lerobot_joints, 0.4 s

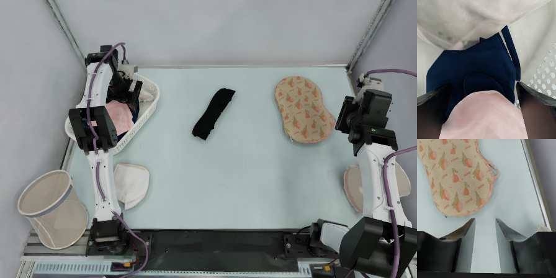R joints -15 67 59 -29 0 0, 332 -391 217, 78 -19 -60, -24 -97 0, 28. L joints 6 146 141 -74 5 20, 498 360 70, 20 -6 -98, -25 -97 1, 85. Camera -174 1 963, 51 3 -86, 2 -100 -2
{"right_j1.pos": -14.6, "right_j2.pos": 67.1, "right_j3.pos": 58.7, "right_j4.pos": -28.8, "right_j5.pos": 0.0, "right_j6.pos": -0.2, "right_grip.pos": 32, "left_j1.pos": 5.7, "left_j2.pos": 146.0, "left_j3.pos": 141.2, "left_j4.pos": -74.4, "left_j5.pos": 5.0, "left_j6.pos": 20.3, "left_grip.pos": 97}

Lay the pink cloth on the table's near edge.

{"right_j1.pos": -14.6, "right_j2.pos": 67.1, "right_j3.pos": 58.7, "right_j4.pos": -28.8, "right_j5.pos": 0.0, "right_j6.pos": -0.2, "right_grip.pos": 32, "left_j1.pos": 5.7, "left_j2.pos": 145.6, "left_j3.pos": 140.6, "left_j4.pos": -74.0, "left_j5.pos": 5.0, "left_j6.pos": 20.3, "left_grip.pos": 78}
